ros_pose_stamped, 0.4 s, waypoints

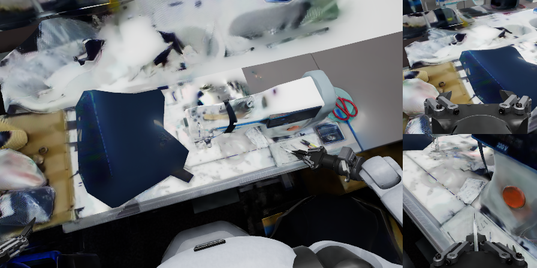R 324 -403 26, 58 44 -69, 69 -71 13, 6. L 300 462 257, 77 -28 -57, -36 -93 -3, 90. Camera 130 10 966, 35 -10 -93, -26 -97 0
right_pose: {position: {x: 0.3240, y: -0.4034, z: 0.0256}, orientation: {x: -0.840, y: -0.370, z: -0.385, w: 0.094}}
right_gripper: {position: 0.0064}
left_pose: {position: {x: 0.2999, y: 0.4621, z: 0.2572}, orientation: {x: 0.870, y: -0.169, z: 0.457, w: 0.070}}
left_gripper: {position: 0.0898}

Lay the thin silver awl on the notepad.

right_pose: {position: {x: 0.3231, y: -0.4031, z: 0.0167}, orientation: {x: -0.841, y: -0.370, z: -0.383, w: 0.094}}
right_gripper: {position: 0.0000}
